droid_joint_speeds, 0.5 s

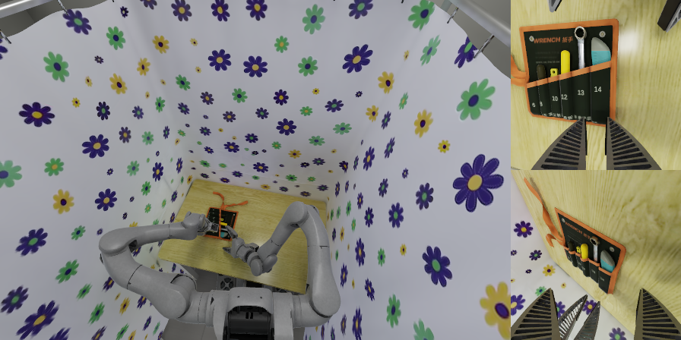R joints 33 -2 -143 -133 -102 9 68, 378 170 92, 58 63 -52, -73 12 -67, 119. L joints -56 71 149 -141 -13 58 -41, 431 303 78, 26 10 -96, -96 14 -25, 28. Camera -62 -25 1293, 62 2 -79, 3 -100 -1

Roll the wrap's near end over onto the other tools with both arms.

[0.02, -0.12, 0.06, 0.18, 0.04, -0.14, -0.48, 0.50, 0.14, -0.03, -0.06, 0.05, -0.02, 0.00, 0.08, 0.54]
